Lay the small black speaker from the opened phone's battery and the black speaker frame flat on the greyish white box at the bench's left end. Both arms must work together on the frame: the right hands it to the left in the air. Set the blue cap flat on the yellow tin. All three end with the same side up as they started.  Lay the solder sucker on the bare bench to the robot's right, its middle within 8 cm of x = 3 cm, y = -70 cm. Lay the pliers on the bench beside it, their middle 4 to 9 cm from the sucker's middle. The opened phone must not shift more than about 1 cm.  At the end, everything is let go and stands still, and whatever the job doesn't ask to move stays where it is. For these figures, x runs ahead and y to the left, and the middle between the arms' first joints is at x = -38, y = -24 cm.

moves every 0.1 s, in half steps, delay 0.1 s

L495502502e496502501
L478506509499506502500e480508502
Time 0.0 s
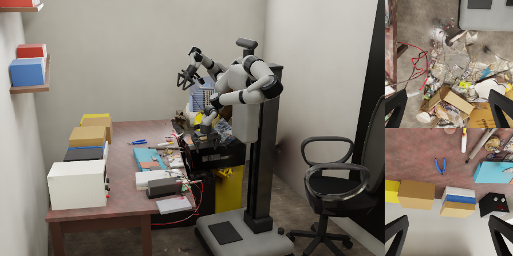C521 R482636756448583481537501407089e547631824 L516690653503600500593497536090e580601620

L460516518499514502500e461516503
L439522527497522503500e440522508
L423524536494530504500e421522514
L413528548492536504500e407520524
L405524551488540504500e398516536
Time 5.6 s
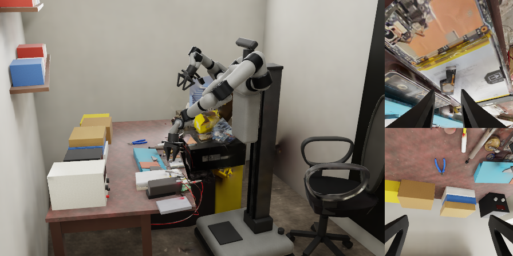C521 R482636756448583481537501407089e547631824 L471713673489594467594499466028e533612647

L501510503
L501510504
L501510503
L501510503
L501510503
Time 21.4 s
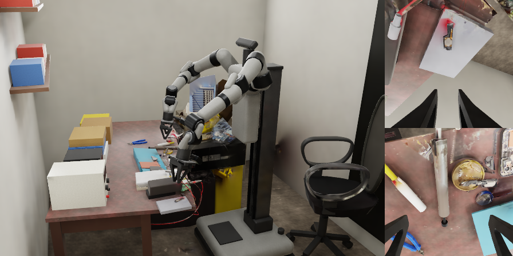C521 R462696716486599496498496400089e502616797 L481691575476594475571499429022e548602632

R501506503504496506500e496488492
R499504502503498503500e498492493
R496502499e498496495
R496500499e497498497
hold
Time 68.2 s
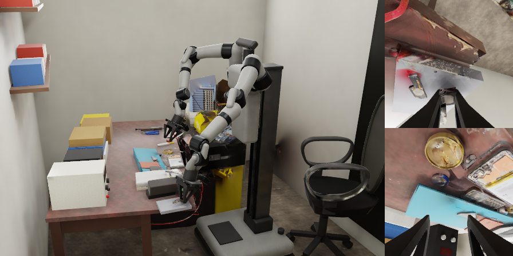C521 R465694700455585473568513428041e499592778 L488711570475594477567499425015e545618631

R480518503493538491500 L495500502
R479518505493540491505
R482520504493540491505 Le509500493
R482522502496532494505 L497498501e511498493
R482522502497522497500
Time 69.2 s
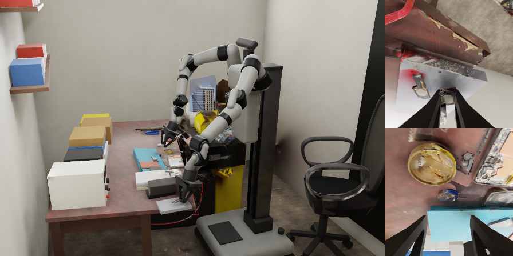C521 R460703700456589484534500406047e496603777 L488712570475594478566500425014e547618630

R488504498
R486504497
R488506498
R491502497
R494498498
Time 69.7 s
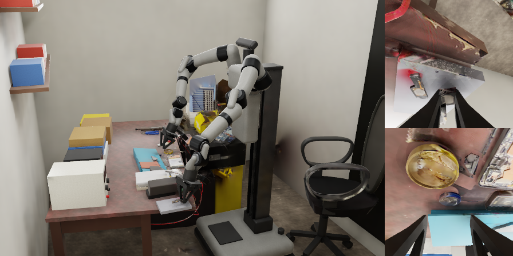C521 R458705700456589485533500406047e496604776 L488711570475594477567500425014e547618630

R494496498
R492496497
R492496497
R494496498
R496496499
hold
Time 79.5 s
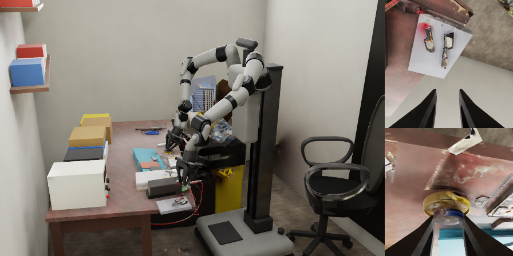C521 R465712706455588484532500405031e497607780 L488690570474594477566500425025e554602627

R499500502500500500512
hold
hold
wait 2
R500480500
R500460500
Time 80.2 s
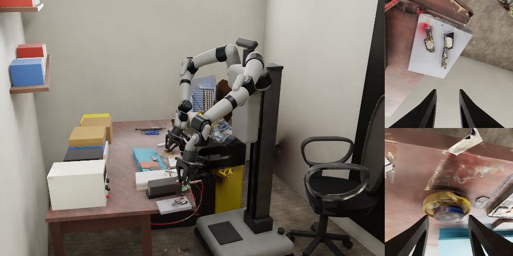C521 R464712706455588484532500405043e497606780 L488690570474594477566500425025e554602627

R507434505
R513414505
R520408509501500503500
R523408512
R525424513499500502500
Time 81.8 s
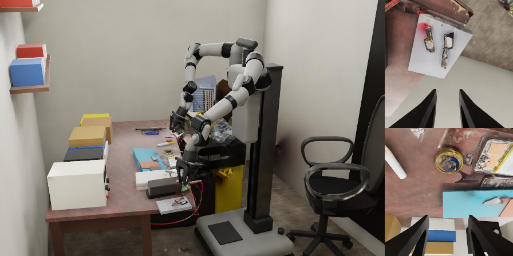C521 R471685709453587484532500405043e506588790 L488690570474594477566500425025e554602627

hold
hold
hold
hold
hold
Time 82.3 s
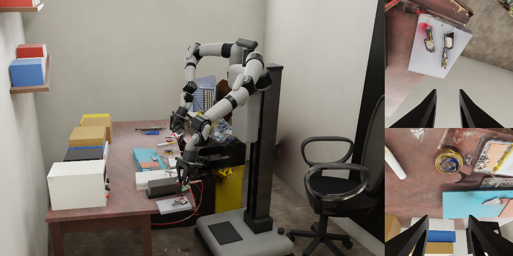C521 R471685709453587484532500405043e506588790 L488690570474594477566500425025e554602627

hold
hold
hold
hold
hold
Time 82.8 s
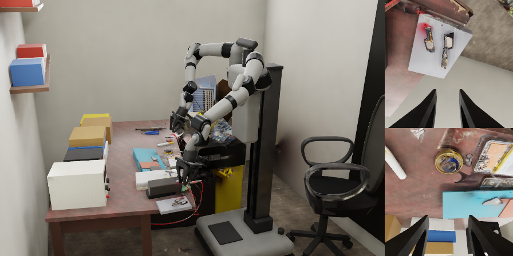C521 R471685709453587484532500405043e506588790 L488690570474594477566500425025e554602627

hold
hold
hold
hold
hold
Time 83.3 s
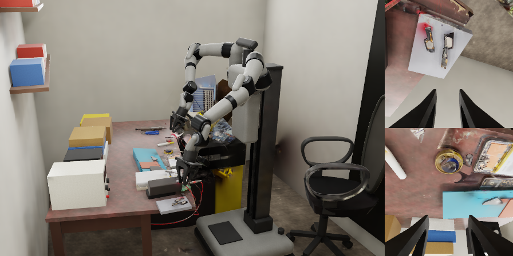C521 R471685709453587484532500405043e506588790 L488690570474594477566500425025e554602627

done
